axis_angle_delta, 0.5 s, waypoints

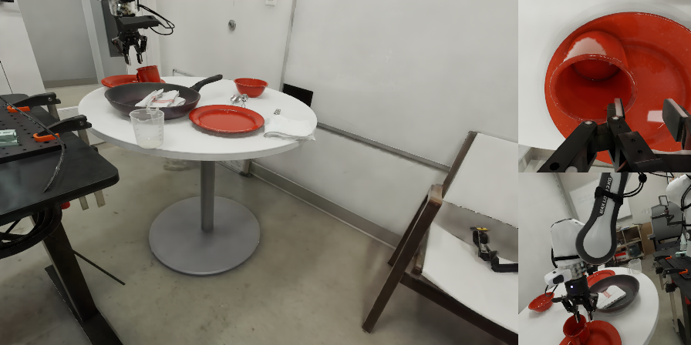R 572 341 116, 13 10 -99, -99 3 -13, 42. Camera 15 -763 336, 69 50 -52, 64 -76 11

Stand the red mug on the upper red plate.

position: 1.4 -0.5 -4.3; rotation: -0.97 -0.05 0.25 2.1; gripper: 4.2
